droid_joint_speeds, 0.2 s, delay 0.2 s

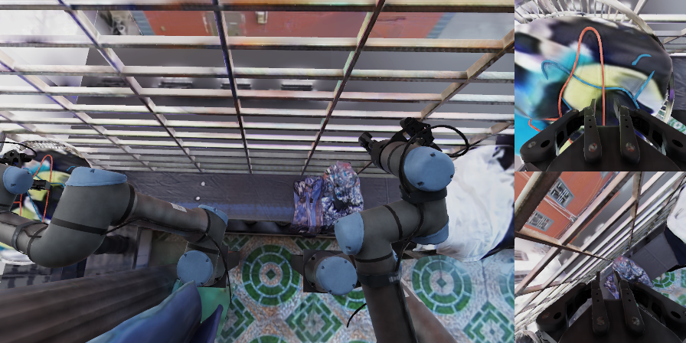R joints -72 -53 -113 -77 83 56, 366 -284 423, 46 3 -89, -57 -76 -32, 30. L joints -11 -121 -81 -68 89 76, 266 873 133, 2 0 -100, 4 -100 0, 38. Camera 76 1 1200, 26 4 -96, 4 -100 -3

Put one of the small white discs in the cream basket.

[0.00, 0.00, 0.00, 0.00, 0.00, 0.00, 0.65, 0.00, 0.03, 0.08, -0.10, 0.00, 0.00, 0.57]
